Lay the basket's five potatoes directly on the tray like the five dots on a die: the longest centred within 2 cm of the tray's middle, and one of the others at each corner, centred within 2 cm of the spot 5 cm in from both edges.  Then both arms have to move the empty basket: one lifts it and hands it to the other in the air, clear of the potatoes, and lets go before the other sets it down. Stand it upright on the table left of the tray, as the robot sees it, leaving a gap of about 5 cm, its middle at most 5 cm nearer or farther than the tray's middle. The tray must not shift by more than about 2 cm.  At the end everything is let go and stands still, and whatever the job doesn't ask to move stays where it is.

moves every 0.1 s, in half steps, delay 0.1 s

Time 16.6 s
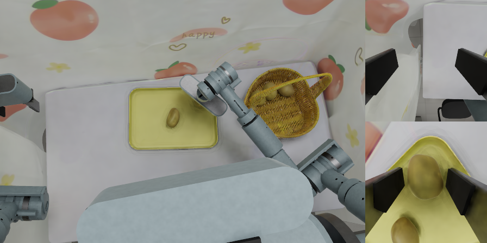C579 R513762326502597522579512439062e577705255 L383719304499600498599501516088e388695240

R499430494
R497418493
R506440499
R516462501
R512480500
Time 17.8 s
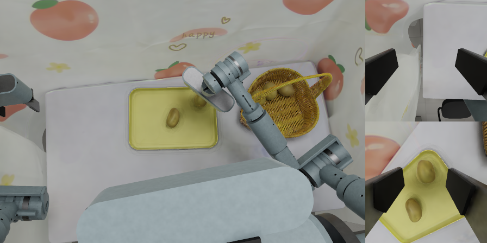C579 R515745324501597523579513440062e577705254 L383719304499600498599501516088e388695240

R557496432495496493500e511520427
R583492404494498491500e517522395
R603486384492500490500e523518374
R619482375490504490500e525510364
R623478374490506488500e525500368
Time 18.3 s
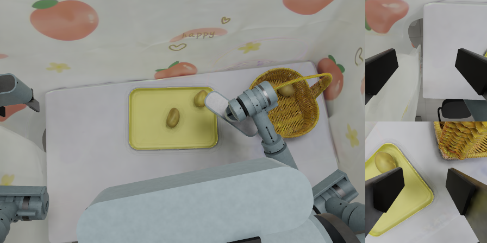C579 R539741300510598517581502441062e581708232 L383719304499600498599501516088e388695240

R614474382490506488500e522492382
R591476404489506492500e516490409
R557484440493506494500e509492445
R521494478e504496478
R503500496
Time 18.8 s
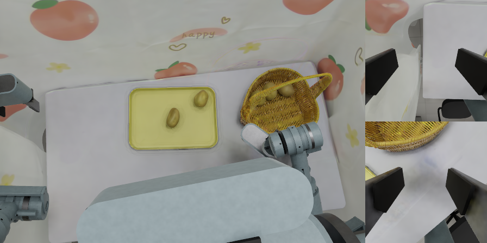C579 R559737279518598510578492437062e585707211 L383719304499600498599501516088e388695240

hold
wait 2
R510508510495514505495
R518514520490530510495
R530518535488548520491
R538522544488560528491e489502536
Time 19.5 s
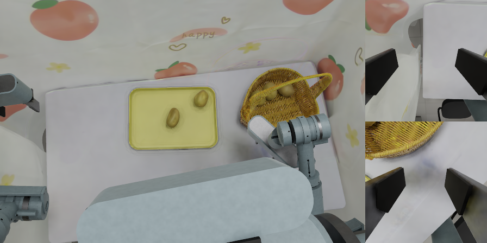C579 R562739283510599501564494423054e582707213 L383719304499600498599501516088e388695240

R543518551495566534491e498502530
R544510556502562533491
R541512557508560530491
R527512558516556530491
R512516551518548524491e511496466
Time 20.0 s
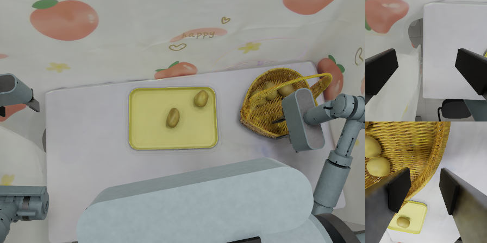C579 R573743300481598509510511401039e577705216 L383719304499600498599501516088e388695240

R505524548517540518491e527498458
R492532551516532509504
R477538553515530507506
R468532549509520504509e511500488
R468524538504512501507e535512507
